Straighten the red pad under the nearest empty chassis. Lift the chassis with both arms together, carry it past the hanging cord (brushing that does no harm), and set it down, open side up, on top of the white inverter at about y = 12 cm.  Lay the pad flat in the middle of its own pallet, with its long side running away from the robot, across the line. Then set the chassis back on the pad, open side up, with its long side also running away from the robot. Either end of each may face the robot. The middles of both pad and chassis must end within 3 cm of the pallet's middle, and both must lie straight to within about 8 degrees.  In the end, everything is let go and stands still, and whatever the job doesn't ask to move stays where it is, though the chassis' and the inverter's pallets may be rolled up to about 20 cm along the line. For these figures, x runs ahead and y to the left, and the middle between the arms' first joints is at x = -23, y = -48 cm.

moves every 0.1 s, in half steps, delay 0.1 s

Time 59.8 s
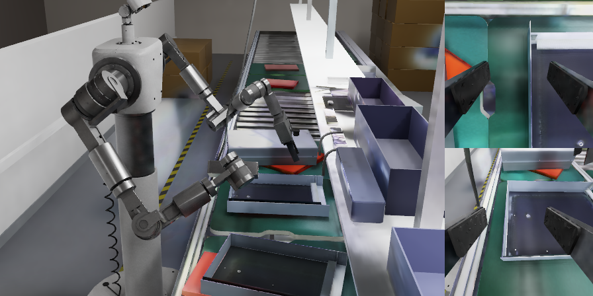C520 R512679673509553584599500489071e447675573 L576682732542591495489500401069e508650792

hold
hold
hold
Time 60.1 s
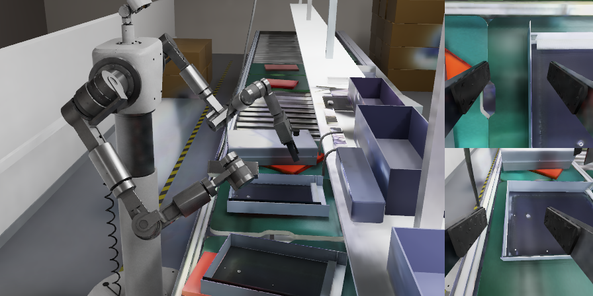C520 R512679673509553584599500489071e447675573 L576682732542591495489500401069e508650792

done
